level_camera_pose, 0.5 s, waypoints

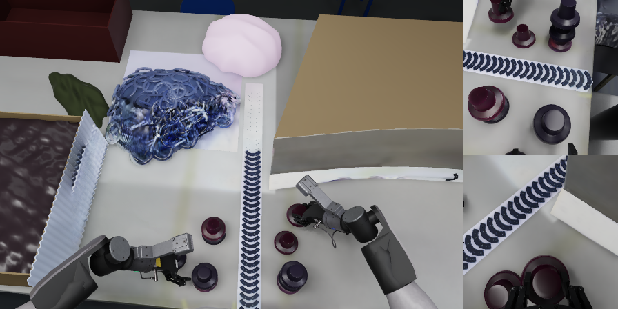R 236 1126 424, -39 82 42, 73 -1 69, 40. L -117 1097 249, 56 82 10, 18 0 -98, 70. Camera 1222, 1 87 49, 100 -2 0
R559782356461582542573499569040 L471774312556582510518500402070

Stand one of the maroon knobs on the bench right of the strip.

R560785358462582543575500566020 L476773309557582508514500401069
